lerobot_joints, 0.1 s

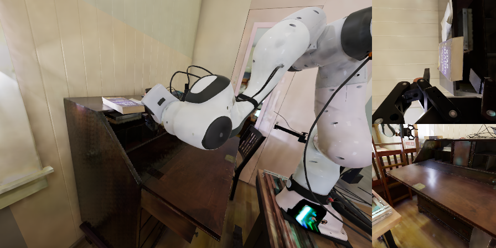R joints -10 18 48 -119 -114 105 40, 672 211 301, 88 -46 -10, -10 2 -99, 66. Camera 356 589 419, 32 -89 -33, -91 -39 16
{"j1.pos": -10.1, "j2.pos": 18.3, "j3.pos": 48.0, "j4.pos": -119.4, "j5.pos": -113.7, "j6.pos": 104.6, "j7.pos": 40.3, "grip.pos": 75}

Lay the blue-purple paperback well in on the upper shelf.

{"j1.pos": -6.7, "j2.pos": 27.7, "j3.pos": 43.6, "j4.pos": -114.2, "j5.pos": -120.4, "j6.pos": 97.2, "j7.pos": 43.8, "grip.pos": 75}
